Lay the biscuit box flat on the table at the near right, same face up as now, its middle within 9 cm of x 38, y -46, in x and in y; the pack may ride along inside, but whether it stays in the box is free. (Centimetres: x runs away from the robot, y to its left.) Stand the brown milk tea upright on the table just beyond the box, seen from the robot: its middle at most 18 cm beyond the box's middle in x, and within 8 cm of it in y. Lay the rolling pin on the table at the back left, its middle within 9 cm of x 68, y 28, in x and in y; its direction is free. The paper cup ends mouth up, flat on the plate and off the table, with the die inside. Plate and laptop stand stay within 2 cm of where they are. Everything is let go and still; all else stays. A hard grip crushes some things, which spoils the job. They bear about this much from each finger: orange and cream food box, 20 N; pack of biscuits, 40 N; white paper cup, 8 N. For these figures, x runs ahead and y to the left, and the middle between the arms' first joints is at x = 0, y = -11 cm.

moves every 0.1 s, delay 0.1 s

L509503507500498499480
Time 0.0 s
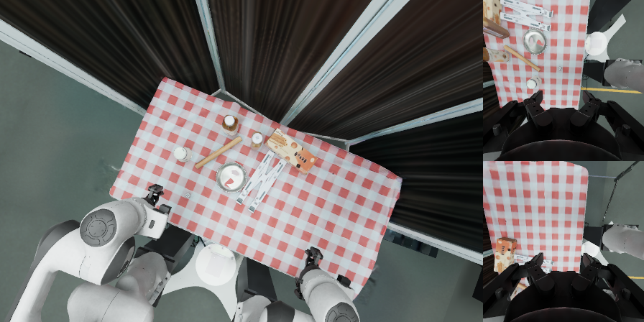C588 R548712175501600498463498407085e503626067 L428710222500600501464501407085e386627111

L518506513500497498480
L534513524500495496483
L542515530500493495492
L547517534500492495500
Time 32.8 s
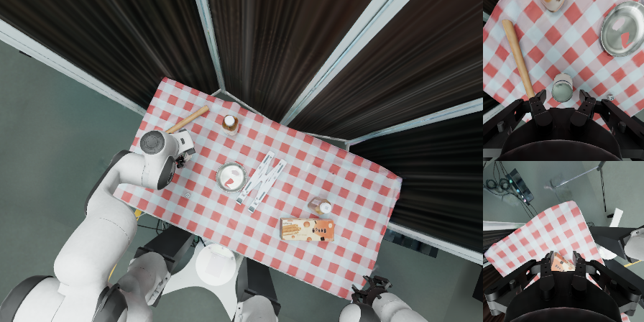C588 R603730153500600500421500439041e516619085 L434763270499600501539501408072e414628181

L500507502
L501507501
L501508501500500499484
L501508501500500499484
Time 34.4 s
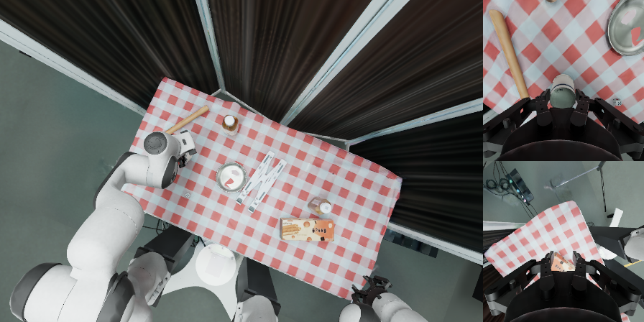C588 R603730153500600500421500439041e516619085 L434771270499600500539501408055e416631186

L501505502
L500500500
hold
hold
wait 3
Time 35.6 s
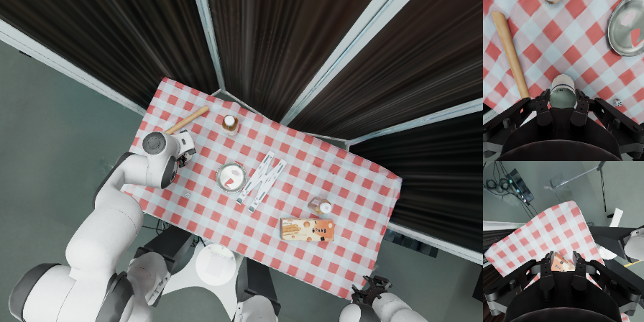C588 R603730153500600500421500439041e516619085 L434771270500600501540501408055e416631186

L504475497497492485500
L505482496495490479500
L509482496493488475500
L510479498492488473500
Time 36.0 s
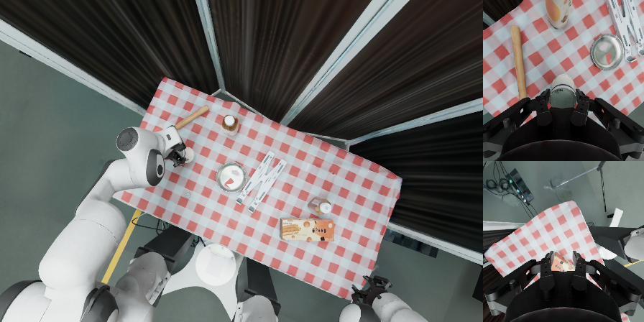C588 R603730153500600500421500439041e516619085 L436759269525597497551484415055e409626180

L508479498492488474500
L510479498490489475500
L510480497490490475500
L509480498488491475500
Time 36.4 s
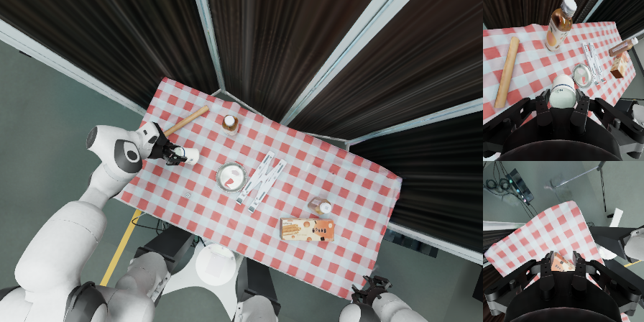C588 R603730153500600500421500439041e516619085 L440749268561579493553452430055e404626180

L507481499487491475500
L507481499486493476500
L508480500486493476500
L508480499485495476500
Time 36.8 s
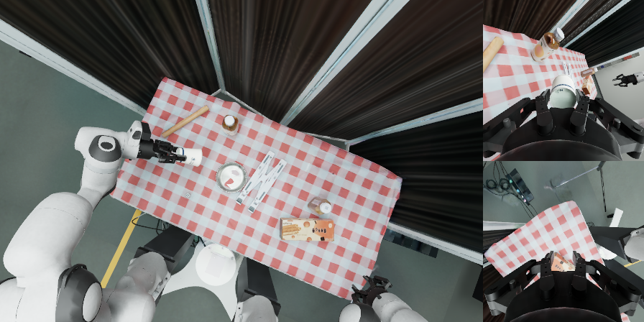C588 R603730153500600500421500439041e516619085 L443740266586549490538423449055e399629186

L507480499484496476500
L506480499484497476500
L506479499484498476500
L507479498483500476500
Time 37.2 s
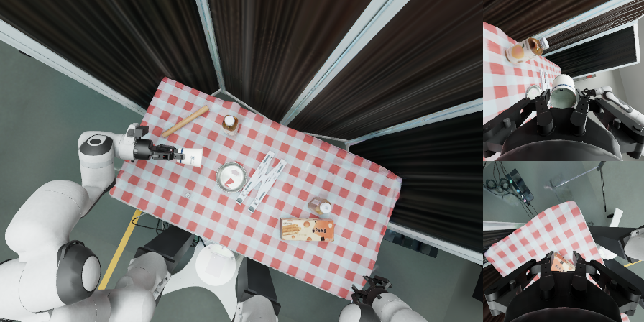C588 R603730153500600500421500439041e516619085 L446731265599512488509405472055e395635194

L506480499483501476500
L506481500484502476500
L505482499485503477500
L504486500490503484500
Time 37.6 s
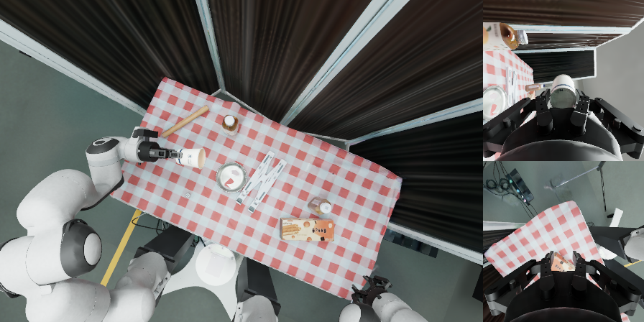C588 R603730153500600500421500439041e516619085 L449722264596473489473404496055e391643203

L503491500493503490500
L501494501496502496500
L499499501
L499502501
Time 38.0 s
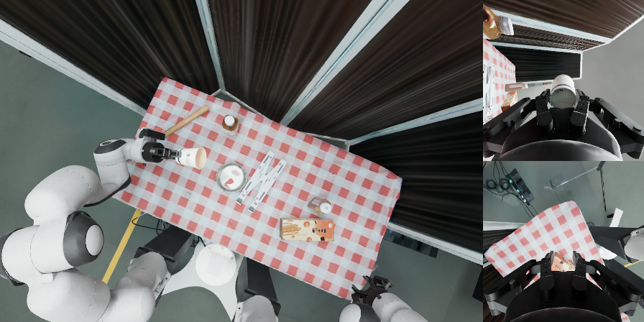C588 R603730153500600500421500439041e516619085 L450718264591460489461408505055e390647207

hold
hold
hold
hold
hold
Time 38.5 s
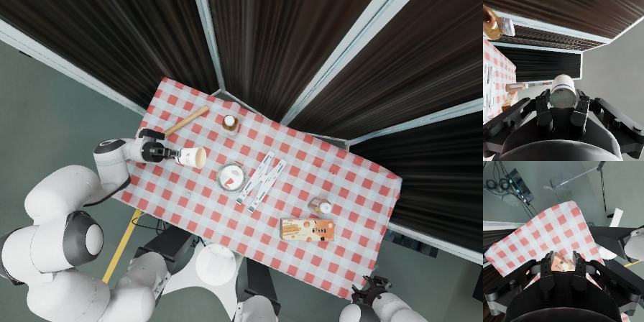C588 R603730153500600500421500439041e516619085 L449718264591460489461408505055e390647207

hold
R488502505
R477505510
R457510519
R449512523
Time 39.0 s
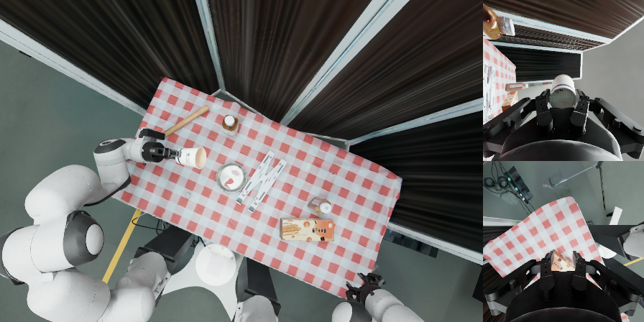C588 R596731156500600500421500439041e514620083 L450718264591460489461408505055e390647207

R441514525
R441513525
R441514526500499500500
R442514527
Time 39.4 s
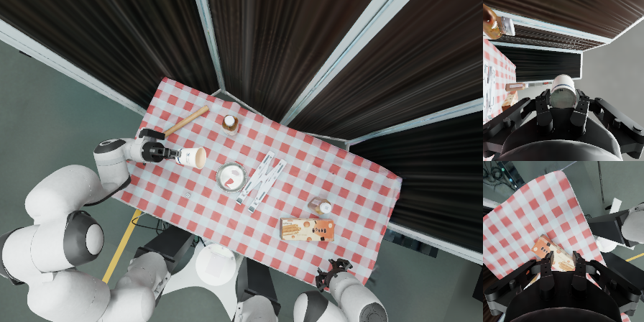C588 R571737167500600500422500438041e510621079 L450718264591460489461408506055e390647207

R442514527
R442513526
R441514526
R441515527
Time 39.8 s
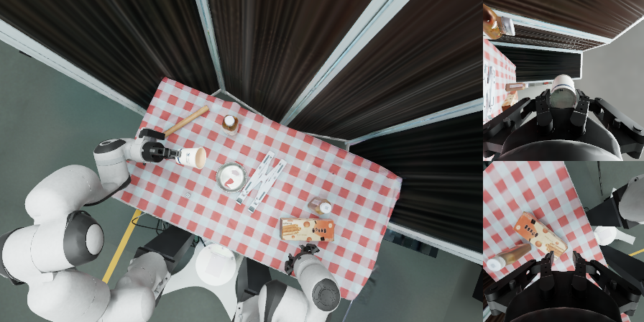C588 R546742178500600500422500437041e510620081 L450718264591460489461408506055e390647207

R442515527
R442514527
R441514527
R441515527
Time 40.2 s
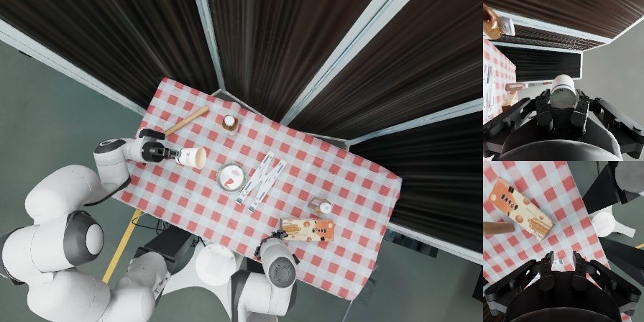C588 R521748188500600500422500437041e511619092 L450718264591460489461408506055e390647207

R442515527
R442514528
R441514528
R441515527500499500500
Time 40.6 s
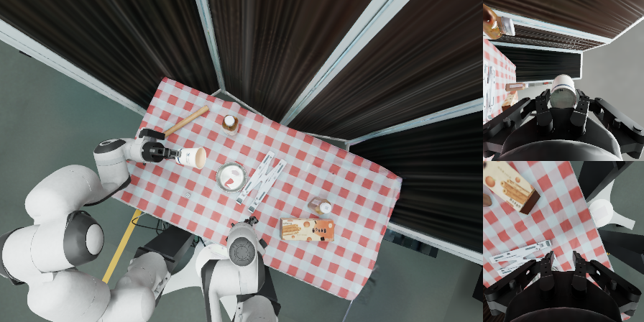C588 R499753198500600500422500438041e510619106 L450718264591460489461408506055e390647207

R442515527
R442515527
R442514528
R441515527
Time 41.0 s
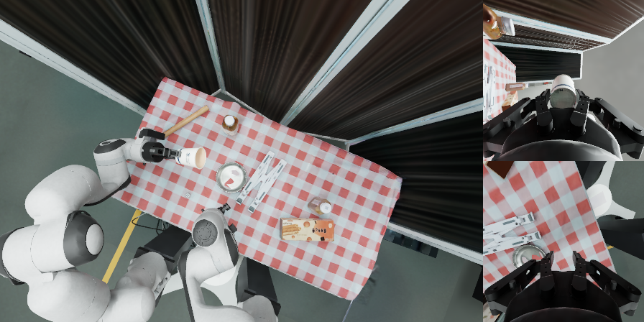C588 R474759209500600500423500437041e509623125 L450718264591460489461408506055e390647207

R442514527
R443514527
R455518522
R466522517
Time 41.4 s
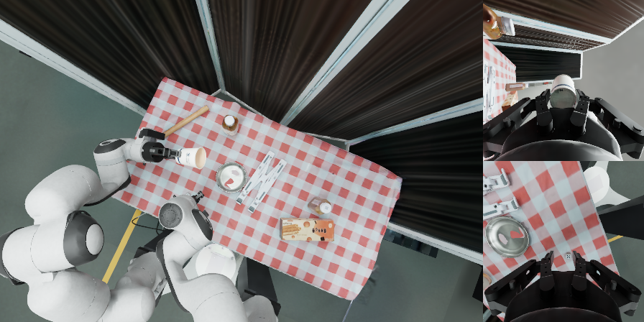C588 R446766221500600500423500437041e503633144 L449718264591460489461408506055e390647207

R484524509
R493522505
R500512502
R500503501
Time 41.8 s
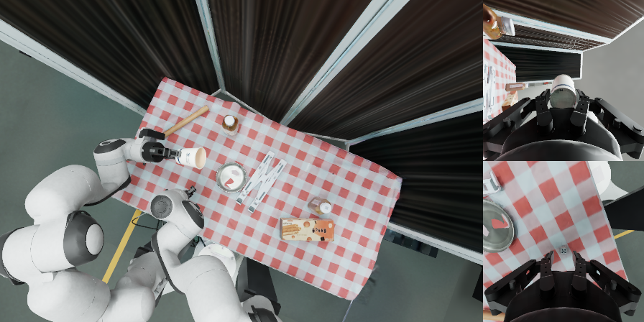C588 R439775224500600500422500437041e499640152 L449718264591460489461408506055e390647207

R499498501
hold
hold
hold
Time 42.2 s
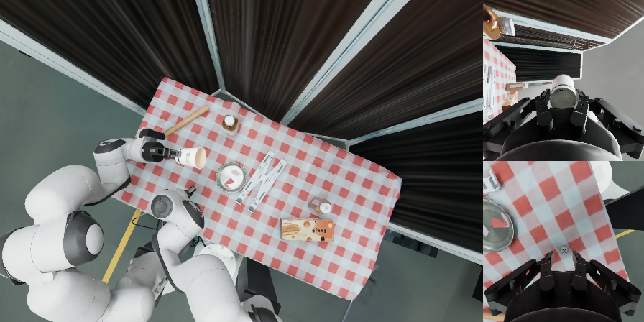C588 R439775225500600500423500437041e499640152 L449718264591460489461408506055e390647207

hold
R498511501500501500500
R496521502500503500500
R496525503
R498520503
R500507502500500500460
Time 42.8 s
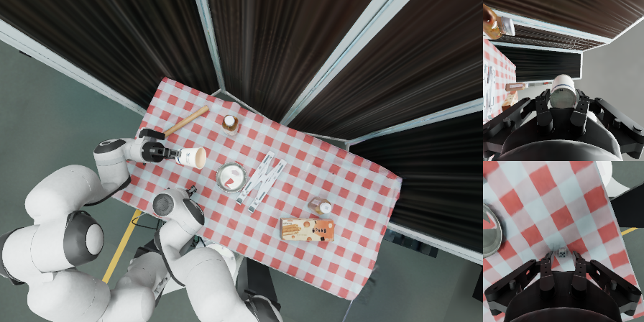C588 R438782224500600499421500439041e497644156 L449718264591460489461408506055e390647207

R500501501500500500460
R500499501500500500463
R500499500500500500472
R500499500500500500481
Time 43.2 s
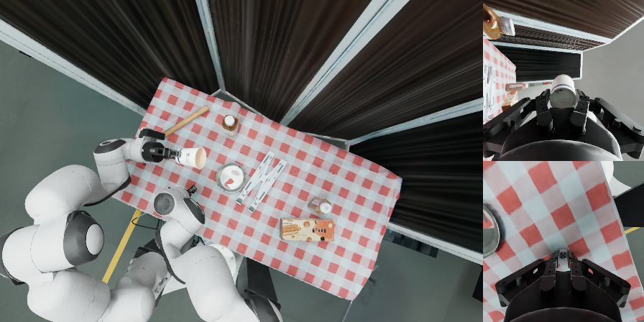C588 R438784225500600499421500439017e496646157 L449718264591460489461408506055e390647207

R500499500500500500484
R500499500500500500484
R500500500500500500484
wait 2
R501487500500499501490
R502474501
R511455508501495508490
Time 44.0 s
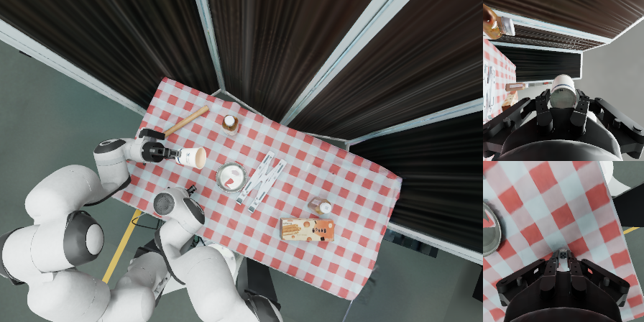C588 R438783225500600500421500439016e496645157 L449718264591460489461408506055e390647207

R519448514502490515490
R530450521504487521490
R520472513503491513490
R514474512503491514490
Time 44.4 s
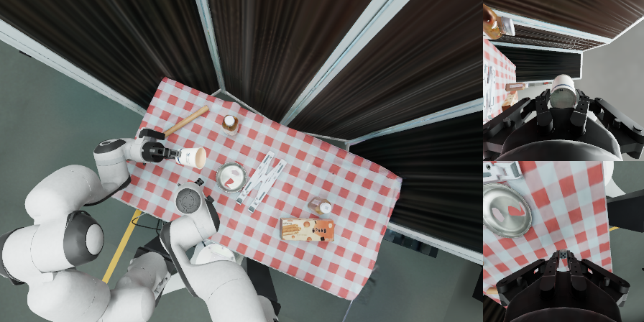C588 R447761233479598503432488428016e510635148 L449718264591460489461408506055e390647207

R502482507503492511490
R521467518506491516490
R516480510504492510490
R518467515506491516490
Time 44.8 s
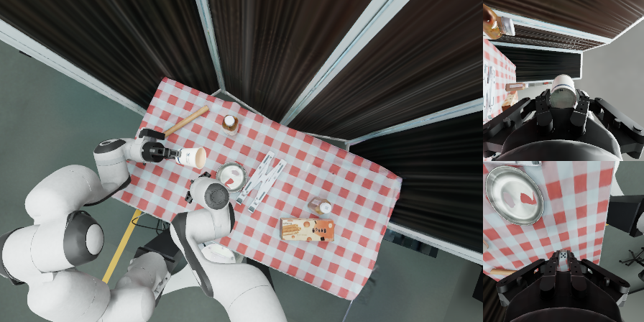C588 R452750238462592505444481419016e520632145 L449718264591460489461408506055e390647207

R522457520510487520490
R533444529512486526490
R536446528513486525490
R526449527515487525490
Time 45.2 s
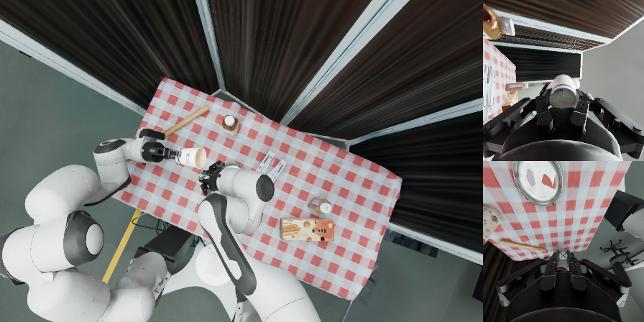C588 R464731248435576508466481408016e535632141 L449718264591460489461408506055e390647207

R524452525515490522490
R526454524514491521490
R516467519512493516490
R504479515509496512490
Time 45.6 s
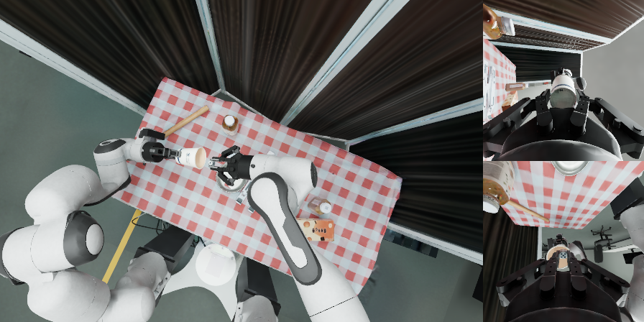C588 R475711258413549510485494401016e551639141 L449718264591460489461408506055e390647207

R488495509505498505490
R483502507502500502490
R489505504
R498503503
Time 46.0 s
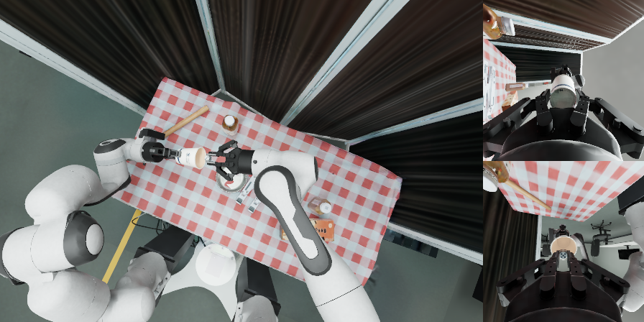C588 R471708261409541510488499401016e555644144 L449718264591460489461408506055e390647207

R505500501
R503500501
hold
hold
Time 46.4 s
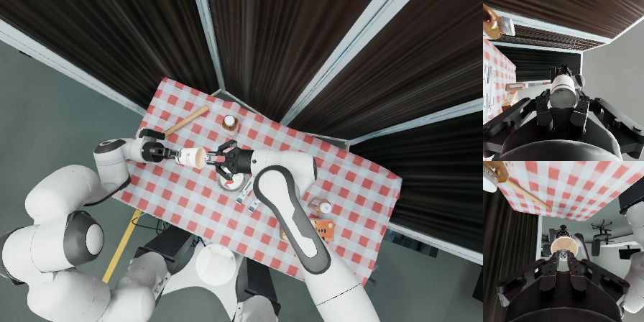C588 R471708262409541511488499401016e555645145 L449718264591460489461408506055e390647207

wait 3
R492503499
R482506498
R479508499
R483507501
R490505502
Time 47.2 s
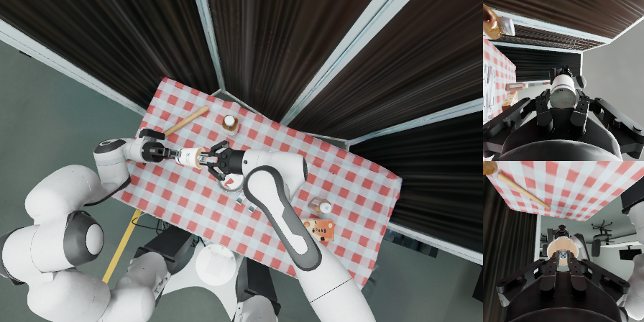C588 R464711261410541511488500401016e553645147 L449718264591460489461408506055e390647207

R490505501
R493503501500500500514
R497501501500500500505
R502499501500500500505
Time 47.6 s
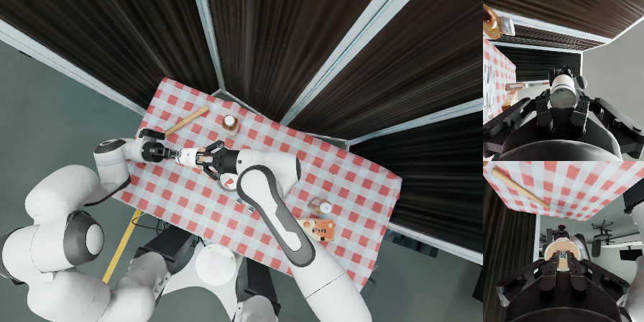C588 R461712261409541511488500401016e553646149 L449718264591460489461408506055e390647207

hold
hold
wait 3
R506498499
R512496498
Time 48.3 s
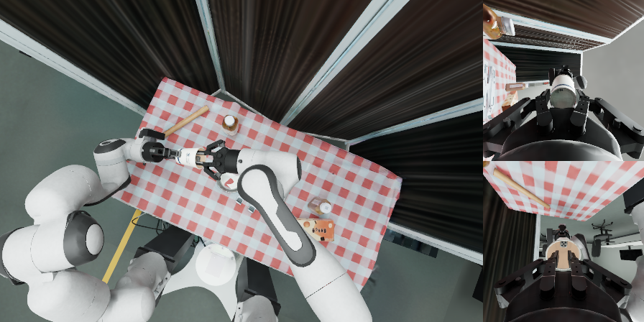C588 R461712262409541511488500401021e553646148 L450718264591460489461408506055e390647207

R515494498500500500540
R512494497500500500540
R504497498500500500540
R500499499500500500540
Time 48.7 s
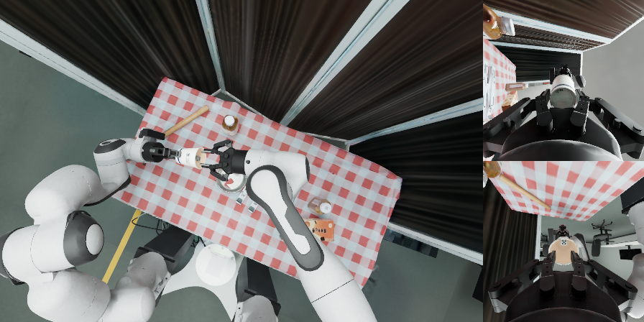C588 R467710261409541511488499401038e554645146 L450718264591460489461408506055e390647207

R499500499500500500540
R500500500500500500533
R500500500500500500524
R499500500500500500515
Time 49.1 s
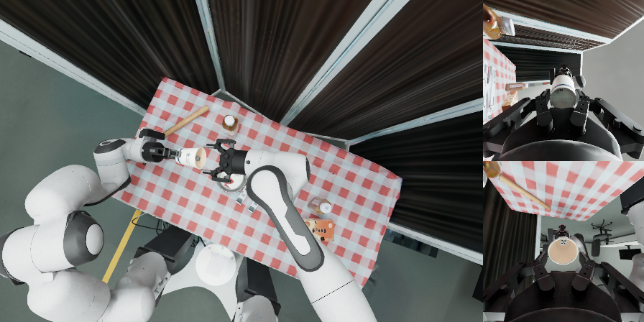C588 R467710261409541511488499401074e554645146 L450718264591460489461408506055e390647207

R491504501500500500506
R483508502
R477511504
R477511505
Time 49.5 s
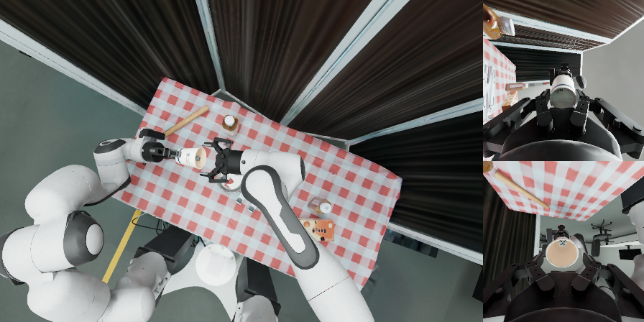C588 R462712261409541510488499401084e553645148 L450718264591460489461408506055e390647207

R482508504
R485507504
R493504503500500500481
R498502503500500500481
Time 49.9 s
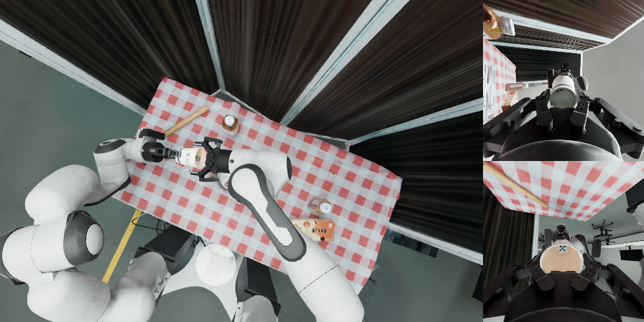C588 R455715262409541510488499401084e550647151 L450718264591460489461408506055e390647207

R501500502500500501486
R500500500500500501495
hold
hold
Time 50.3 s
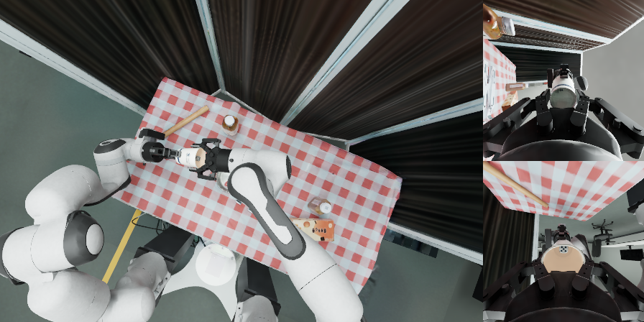C588 R455716262409541510488499401066e550648152 L449718264591460489461408506055e390647207

hold
hold
L500500500500500500520
L500500500500500500520
L500500500500500500517
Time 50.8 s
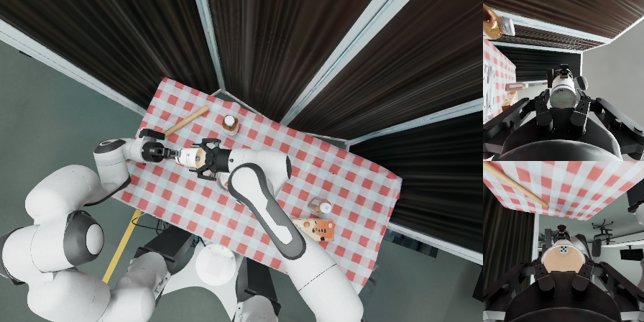C588 R455716262409540510488499401066e550648152 L449718264591460489461408506062e390647207

L500500500500500500508
R510500498500500497500 L491504501
R520499496500500495500 L481507502
R525512491498500487500 L471506502
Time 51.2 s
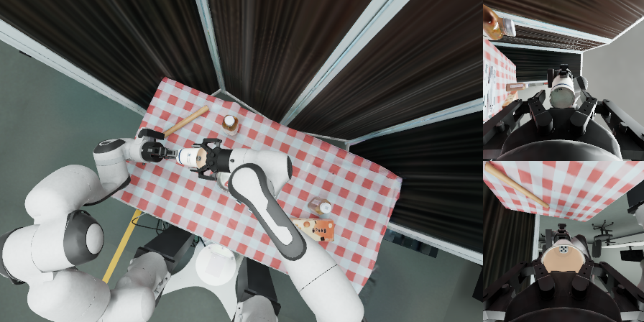C588 R457716262410542511488500401066e550647151 L448719265591460489461408506075e389648207

R522526487497500481500 L468502502
R517537486497500476500 L469494503
R518538487497500474500 L469488504
R522538487496500474500 L476487502
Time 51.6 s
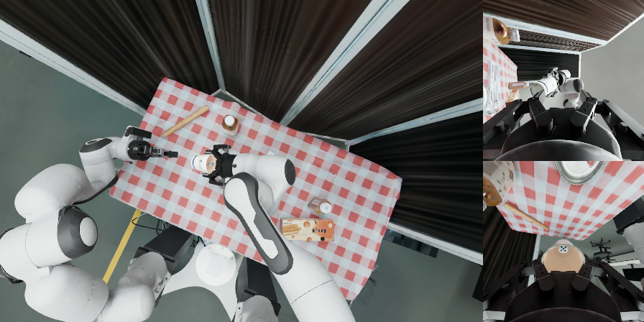C588 R466727257426566509488500401066e543639147 L435719266591460490460408505075e384650208

R522537487497501474500 L484488500
R522538488497501474500 L496494499
R522538487497501474500
R523536488497500474500
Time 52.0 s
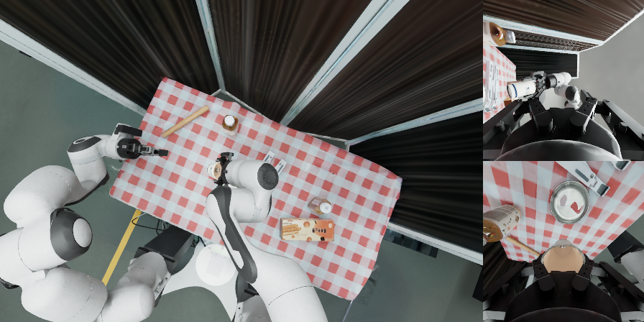C588 R475744251455589505488499401066e531634146 L429715267591460489461408505075e382649206

R524536489498500474500
R523536489498501475500
R522537490498501476500
R515535496499501485500
